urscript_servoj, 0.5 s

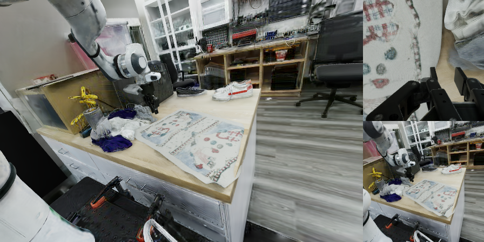R joints 13 34 5 -105 -5 139 38, 616 205 68, -1 0 -100, 31 95 0, 30. Camera 55 -361 381, 72 51 -47, 47 -86 -21
servoj([0.2307, 0.5925, 0.0944, -1.8319, -0.0932, 2.4255, 0.6674])
rq_move(168)

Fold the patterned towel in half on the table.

servoj([0.2289, 0.6992, 0.0831, -1.8013, -0.1016, 2.5003, 0.6623])
rq_move(176)
